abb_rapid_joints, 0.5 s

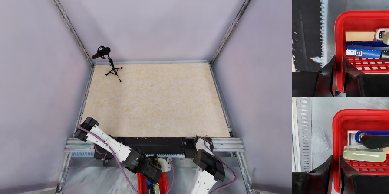R joints 146 122 110 -60 26 46, -358 -7 131, 0 51 -86, 99 9 5, 11. L joints -120 87 69 -51 -16 -31, -132 17 140, 6 -44 -90, -100 -8 -3, 11. Camera -159 18 973, 49 3 -87, 0 -100 -3
T_ROB_R: MoveAbsJ [146.4,122.4,109.6,-60.2,26.4,45.7], vmax, fine, tool0;
T_ROB_R: g_MoveTo 11.0;
T_ROB_L: MoveAbsJ [-119.8,86.9,68.6,-50.8,-16.2,-31.4], vmax, fine, tool0;
T_ROB_L: g_MoveTo 11.2;

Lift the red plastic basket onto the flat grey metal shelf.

T_ROB_R: MoveAbsJ [147.0,121.2,101.1,-49.3,27.1,46.0], vmax, fine, tool0;
T_ROB_R: g_MoveTo 0.0;
T_ROB_L: MoveAbsJ [-121.0,87.1,60.9,-42.2,-16.6,-33.5], vmax, fine, tool0;
T_ROB_L: g_MoveTo 0.0;
